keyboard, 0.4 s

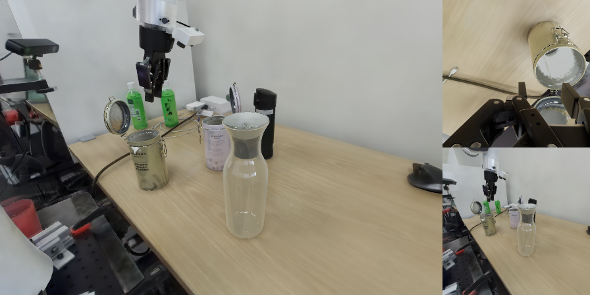R -188 145 605, -22 97 4, -20 -1 -98, 43. Camera 396, -3 46 89, 100 6 0

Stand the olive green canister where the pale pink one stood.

> a1
